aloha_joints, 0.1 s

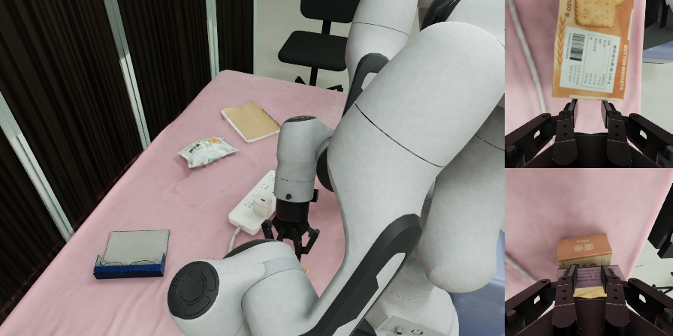R joints 28 22 36 -133 47 169 57, 248 276 95, -14 47 -87, -99 -7 12, 32. L joints 20 -5 28 -153 4 135 84, 242 510 113, -15 -17 -97, -98 -8 17, 32. Camera 148 724 827, 28 -66 -69, -92 -39 0
[0.343, -0.094, 0.492, -2.675, 0.062, 2.362, 1.464, 0.38, 0.492, 0.389, 0.628, -2.330, 0.820, 2.954, 1.000, 0.38]

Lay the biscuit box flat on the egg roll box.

[0.332, -0.012, 0.486, -2.688, 0.017, 2.405, 1.487, 0.38, 0.476, 0.469, 0.659, -2.298, 0.842, 3.017, 0.937, 0.38]
